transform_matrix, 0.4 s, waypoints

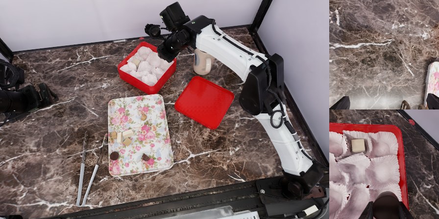R 545 -87 105, 49 30 -82, 69 -71 15, 30. L 359 331 141, 44 -21 -88, 14 -95 29, 95. Camera -35 4 716, 48 -8 -88, -16 -99 0
right matrix: 0.542 0.686 0.486 0.545 0.634 -0.713 0.299 -0.087 0.551 0.146 -0.821 0.105; gripper: 0.030
left matrix: 0.889 0.142 0.436 0.359 0.252 -0.946 -0.206 0.331 0.383 0.293 -0.876 0.141; gripper: 0.095

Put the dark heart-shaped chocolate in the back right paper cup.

right matrix: 0.579 0.656 0.484 0.546 0.616 -0.741 0.268 -0.096 0.535 0.143 -0.833 0.098; gripper: 0.000
left matrix: 0.889 0.141 0.436 0.359 0.251 -0.946 -0.206 0.331 0.384 0.293 -0.876 0.141
